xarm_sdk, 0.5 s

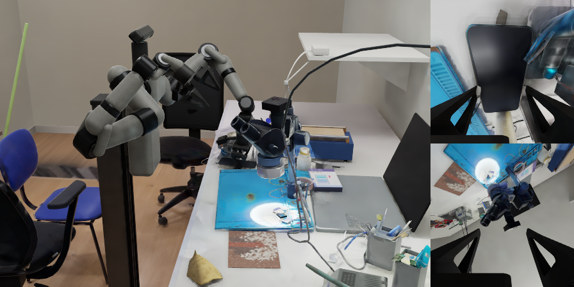R 275 -256 423, 78 1 -63, 32 86 40, 89. L 357 186 21, -4 10 -99, 16 98 9, 89. Camera 430 -1757 814, -9 94 -34, 100 9 0
right.set_servo_cartesian([275.0, -256.5, 422.8, 147.2, 41.9, 136.4])
right.set_gripper_position(843)
left.set_servo_cartesian([357.4, 186.2, 21.4, 174.6, -3.4, 171.3])
left.set_gripper_position(845)

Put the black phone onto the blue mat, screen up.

left.set_servo_cartesian([355.1, 187.9, 15.2, 180.3, -3.8, 171.4])
